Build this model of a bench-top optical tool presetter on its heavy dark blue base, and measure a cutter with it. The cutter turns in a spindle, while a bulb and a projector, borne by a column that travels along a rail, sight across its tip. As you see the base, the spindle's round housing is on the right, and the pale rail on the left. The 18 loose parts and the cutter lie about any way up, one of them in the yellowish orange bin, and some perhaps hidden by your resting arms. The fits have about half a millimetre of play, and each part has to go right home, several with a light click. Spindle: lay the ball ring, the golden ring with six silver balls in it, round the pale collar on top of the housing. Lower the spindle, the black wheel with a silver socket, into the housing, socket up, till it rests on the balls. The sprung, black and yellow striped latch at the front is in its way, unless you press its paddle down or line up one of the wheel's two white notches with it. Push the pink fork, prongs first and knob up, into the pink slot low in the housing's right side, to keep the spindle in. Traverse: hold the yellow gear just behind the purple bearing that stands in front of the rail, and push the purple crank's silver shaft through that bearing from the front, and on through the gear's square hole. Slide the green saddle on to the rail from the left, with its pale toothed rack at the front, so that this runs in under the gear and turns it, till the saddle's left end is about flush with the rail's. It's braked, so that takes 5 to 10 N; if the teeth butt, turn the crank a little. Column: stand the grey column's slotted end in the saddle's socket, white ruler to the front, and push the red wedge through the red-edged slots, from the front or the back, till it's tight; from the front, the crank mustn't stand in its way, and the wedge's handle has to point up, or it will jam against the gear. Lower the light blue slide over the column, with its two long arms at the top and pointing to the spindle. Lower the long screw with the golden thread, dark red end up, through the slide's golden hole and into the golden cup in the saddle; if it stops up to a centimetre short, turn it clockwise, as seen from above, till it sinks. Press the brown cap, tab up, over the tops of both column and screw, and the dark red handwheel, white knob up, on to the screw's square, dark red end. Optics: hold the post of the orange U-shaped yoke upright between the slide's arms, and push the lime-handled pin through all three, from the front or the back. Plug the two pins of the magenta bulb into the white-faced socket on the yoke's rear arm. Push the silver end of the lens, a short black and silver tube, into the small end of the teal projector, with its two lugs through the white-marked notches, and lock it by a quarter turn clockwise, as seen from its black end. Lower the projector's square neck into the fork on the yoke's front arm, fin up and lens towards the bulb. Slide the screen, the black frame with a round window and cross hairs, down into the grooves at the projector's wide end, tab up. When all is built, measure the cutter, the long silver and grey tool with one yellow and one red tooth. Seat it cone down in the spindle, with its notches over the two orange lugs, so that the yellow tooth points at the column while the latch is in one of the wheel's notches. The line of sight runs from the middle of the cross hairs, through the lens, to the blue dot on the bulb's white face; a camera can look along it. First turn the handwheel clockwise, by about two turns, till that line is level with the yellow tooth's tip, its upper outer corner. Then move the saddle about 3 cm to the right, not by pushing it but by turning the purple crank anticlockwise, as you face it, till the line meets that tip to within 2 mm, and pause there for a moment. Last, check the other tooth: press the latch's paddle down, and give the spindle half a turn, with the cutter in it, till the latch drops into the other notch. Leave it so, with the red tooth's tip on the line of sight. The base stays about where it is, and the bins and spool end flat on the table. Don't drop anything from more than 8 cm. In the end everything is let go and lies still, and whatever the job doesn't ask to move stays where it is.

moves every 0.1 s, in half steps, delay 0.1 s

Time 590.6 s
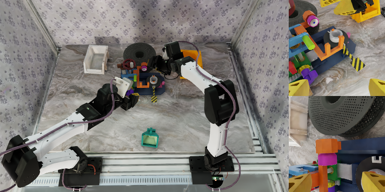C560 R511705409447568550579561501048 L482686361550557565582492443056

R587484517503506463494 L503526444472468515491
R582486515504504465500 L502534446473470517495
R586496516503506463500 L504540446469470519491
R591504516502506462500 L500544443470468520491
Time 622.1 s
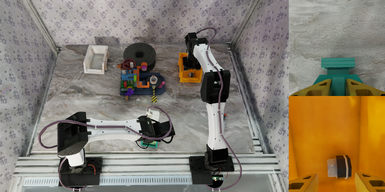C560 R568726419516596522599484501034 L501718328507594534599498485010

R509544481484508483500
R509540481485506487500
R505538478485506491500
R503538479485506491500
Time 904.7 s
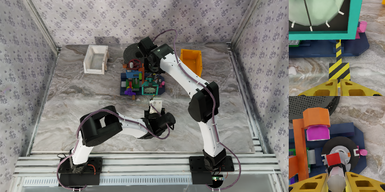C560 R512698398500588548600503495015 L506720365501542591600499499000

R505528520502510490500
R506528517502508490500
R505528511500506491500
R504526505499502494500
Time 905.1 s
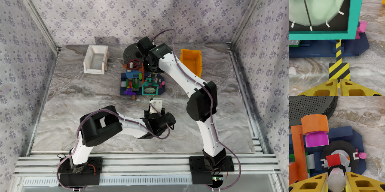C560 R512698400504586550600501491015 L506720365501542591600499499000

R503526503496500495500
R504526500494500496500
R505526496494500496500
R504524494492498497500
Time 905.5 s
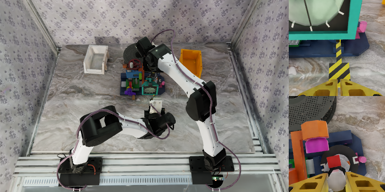C560 R512699401505585552600500490015 L506720365501542591600499499000

R505524491490498498500
R504524489490498498500
R503524488490498498500
R503524488488498499500
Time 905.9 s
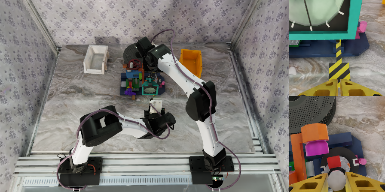C560 R512699402506585553599500490015 L506720365501542591600499499000

R502522486488498499500
R504522485488498497500
R504522485488498497500
R504522485488498497500
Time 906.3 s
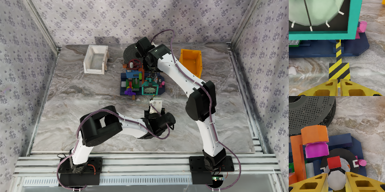C560 R512699403506584554599500490015 L506720365501542591600499499000

R503522483488498497500
R505522482486496498500
R504522480486496498500
R504522480486496498500
R503514483488496499490
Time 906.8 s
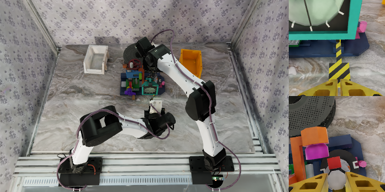C560 R512699403506584554599499489014 L506720365501542591600499499000

R502506486490498498490
R503500488493498499490
R502492490494498501490
R500486491496498502490
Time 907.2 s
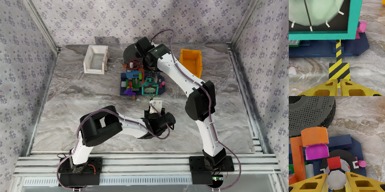C560 R512699403506584554599499489014 L506720365501542591600499499000

R499480494
R499480494
R501480493
R500478491505498502490
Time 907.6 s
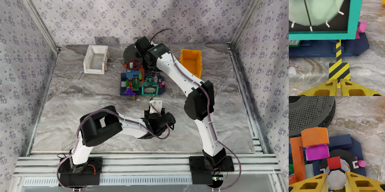C560 R512699403507584553599498489014 L506720365501542591600499499000

R500478491509496500490
R502476490513496500490
R499474487513494500490
R496464482516492501490
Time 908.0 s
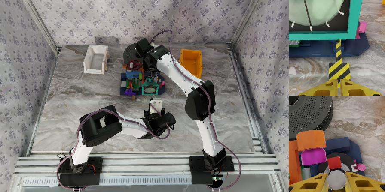C560 R513703404510583555599497488014 L506720365501542591600499499000

R495438480519492502490
R497438479521492502490
R498436481520490500490
R499440483516490501490
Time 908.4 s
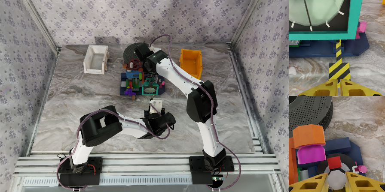C560 R513704403510579560599496489014 L506720365501542591600499499000

R500444487514492502490
R499448487512492503490
R499450489511492504490
R499450489510492502490
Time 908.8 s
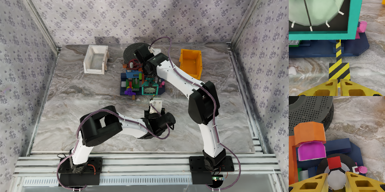C560 R513704403510578562599496489014 L506720365501542591600499499000

R499450489508492503490
R499450489508494503490
R499450489508494503490
R499450489508494503490
R500450491508494503490
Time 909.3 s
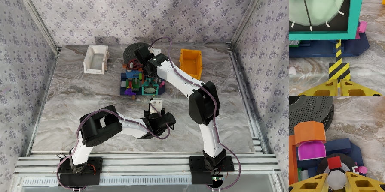C560 R513704403509578562599496490014 L506720365501542591600499499000

R500452491508496503490
R500454491506496504490
R500466496
R504484498
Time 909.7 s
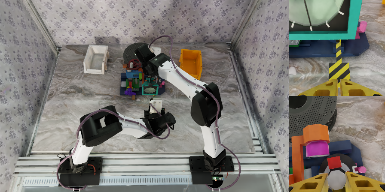C560 R512698402506576565600498493014 L506720365501542591600499499000

hold
R502502504
R501500506
R501500506
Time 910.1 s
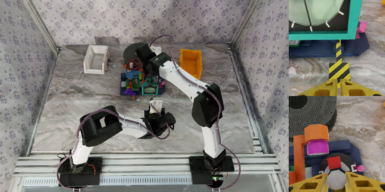C560 R513698401506576564600498493014 L506720365501542591600499499000

R501500506
R501500506
R499498507
R501498506
R500500504
R499506503
R498506501
R499506503
R502506505
R505508506499502498490
R503508507
R503510507
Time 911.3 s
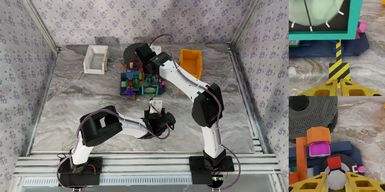C560 R512696402506576565600498493014 L506720365501542591600499499000

R503512507
R505514506
R505514506
R505514506
R505516506
R504514505
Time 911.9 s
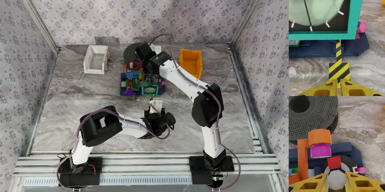C560 R512697402506576565600498493014 L506720365501542591600499499000

R503508501
hold
hold
hold
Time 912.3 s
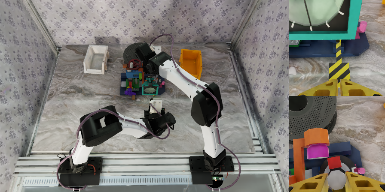C560 R513698403507576564600497493014 L506720365501542591600499499000

R500502500
R500506500
R500508500
R500512500
R501514502
R501518502
R501520502
R501524502
R499518503
R500514504
R498510505
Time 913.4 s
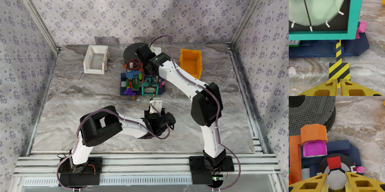C560 R513700402507577564600496493014 L506720365501542591600499499000

R498510505
R499508503
R499510503
R499506503
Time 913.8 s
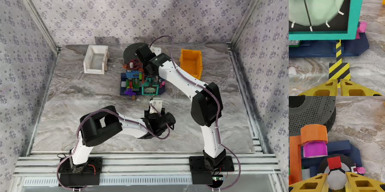C560 R513701402507577564600496493014 L506720365501542591600499499000

hold
R499494503
R501496502
hold
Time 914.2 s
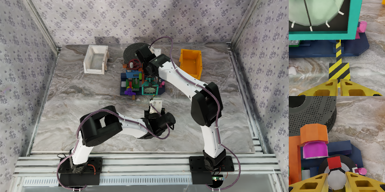C560 R513701403507576564600497493014 L506720365501542591600499499000

hold
R501496497
R499496498
R499496498
R499496498
R499496498
R501500497494500501508
R500502496488502503500
R500506496482502504500
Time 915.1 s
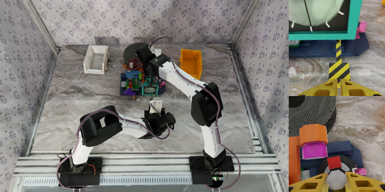C560 R513701403507577564600497493014 L506720365501542591600499499000

R500510496477502504500
R500524491474504501500
R501536484470504501500
R502536481470504501500
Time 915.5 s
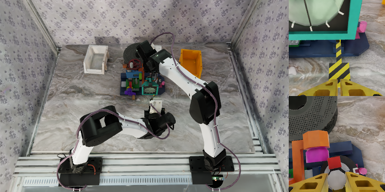C560 R513700404505580559600499492014 L506720365501542591600499499000

R502534481470504501500
R500532480475504503500
R498532477478502501500
R498532477483502501500
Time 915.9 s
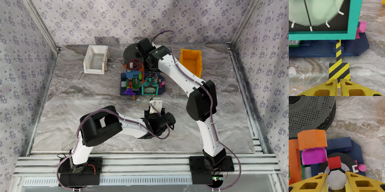C560 R513701404506583555600499491014 L506720365501542591600499499000

R497530475482500499500
R497530475482500499514
R497530475482500499512
R498530477484502499506
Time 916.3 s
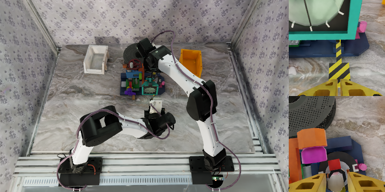C560 R513701403505584553600500491026 L506720365501542591600499499000

R499526483487502500500
R500520491490502498500
R501510497
hold
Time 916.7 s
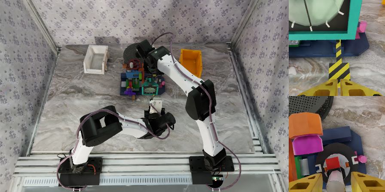C560 R513705401506588548600498490026 L506720365501542591600499499000

R501494502
R499494503
R499496503
R499496503
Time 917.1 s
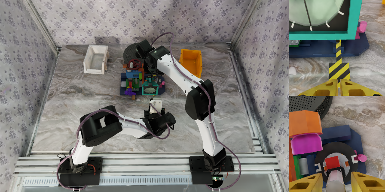C560 R513705401506588548599498490026 L506720365501542591600499499000

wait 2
R497492499
R494484496
R497478497502496499500
R501480497500492500500
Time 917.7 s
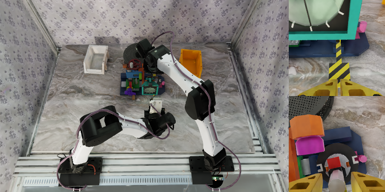C560 R513702402505587549599500490026 L506720365501542591600499499000

R502490495498480496500
R500490496498468496500
R498488495501456497500
R498484495502448499500
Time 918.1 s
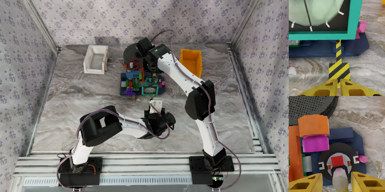C560 R513704400502589546600496503026 L506720365501542591600499499000

R498474501506442504500
R494458507512440508500
R490456507513438509500
R485460507513436509500
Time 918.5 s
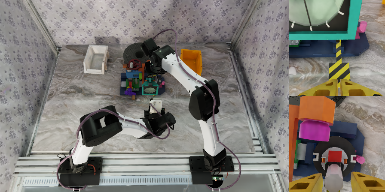C560 R514704401492590543597497524026 L506720365501542591600499499000

R483466506512434508500
R486470504512434508500
R486472502512434508500
R487472501512434508500
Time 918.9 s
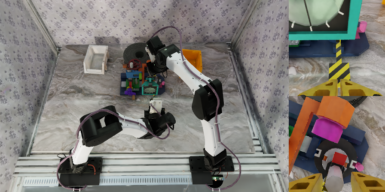C560 R514705403480590538587498549026 L506720365501542591600499499000

R485474500513434509500
R484476499513434509500
R484478499511434510500
R484480499510434508500
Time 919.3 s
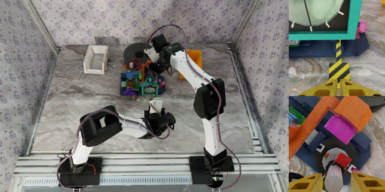C560 R513704404469590532570499571026 L506720365501542591600499499000

R486482498510434508500
R486488498507434506500
R488502492502434504500
R490512487497434503500
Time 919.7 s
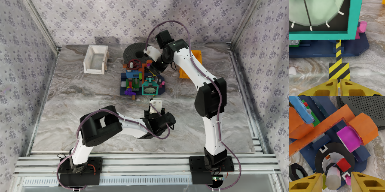C560 R512701407459587526548496587026 L506720365501542591600499499000

R494512481496434502500
R495510480496434502500
R495506480497450503500
R497506479495466504500
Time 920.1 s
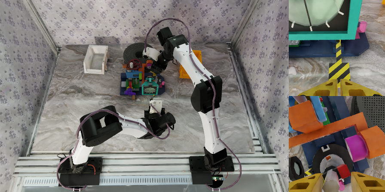C560 R510702408454588515523496597026 L506720365501542591600499499000

R499506478495480502500
R496504486495486504500
R495504489496490506500
R496504491496492506500
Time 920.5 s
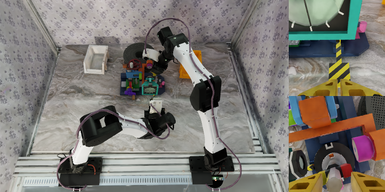C560 R510702407453588512517496598026 L506720365501542591600499499000

R497506493495494504500
R499506494495496502500
R499508494
R498504496
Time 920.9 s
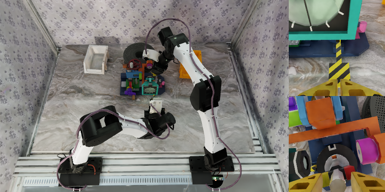C560 R510703406452587508515498599026 L506720365501542591600499499000

hold
R500496500
R501496502
R499496503
R499496503
R499496503
